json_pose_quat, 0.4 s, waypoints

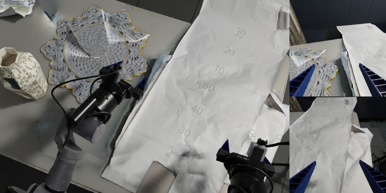R 444 -217 156, 81 13 -57, 14 -99 -3, 103. L 536 225 156, 96 -13 -25, -14 -99 -1, 103. Camera 150 -7 1053, 32 16 -93, 43 -90 0
{"right": {"position": [0.444, -0.217, 0.156], "rotation": [0.044, -0.885, -0.056, -0.461], "gripper": 0.103}, "left": {"position": [0.536, 0.225, 0.156], "rotation": [0.038, 0.788, -0.058, 0.612], "gripper": 0.103}}

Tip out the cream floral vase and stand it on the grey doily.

{"left": {"position": [0.512, 0.254, 0.170], "rotation": [0.039, 0.788, -0.056, 0.612]}}
